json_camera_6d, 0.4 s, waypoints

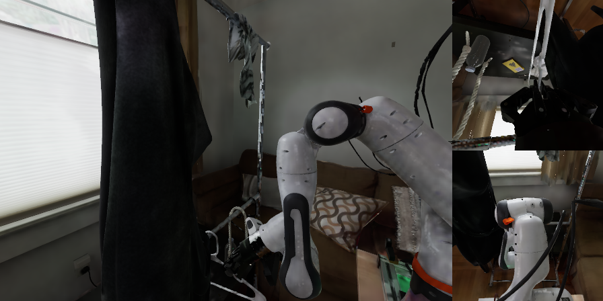R -4 427 667, -65 66 38, -39 14 -91, 7. Camera 840, 1 -98 -19
{"arm": {"position": [-0.004, 0.427, 0.667], "rotation": [0.655, 0.738, -0.165, -0.385, 0.139, -0.912], "gripper": 0.007}}

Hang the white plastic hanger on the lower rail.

{"arm": {"position": [-0.004, 0.427, 0.675], "rotation": [0.656, 0.744, -0.131, -0.376, 0.171, -0.911], "gripper": 0.000}}
